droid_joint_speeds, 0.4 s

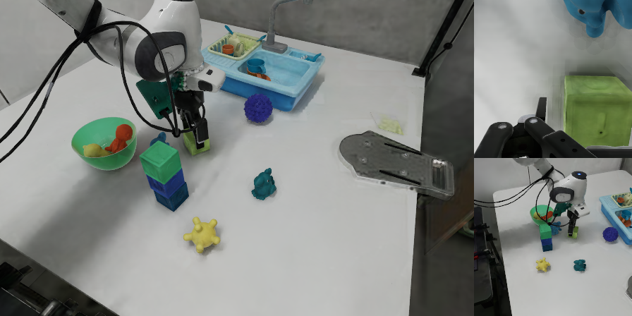R joints 10 58 -13 -89 18 142 24, 674 -29 41, -3 -1 -100, 57 82 -3, 79. Camera 214 -369 556, 63 29 -72, 43 -90 1

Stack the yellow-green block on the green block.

[-0.02, 0.01, 0.01, 0.03, 0.00, -0.02, 0.01, 0.13]
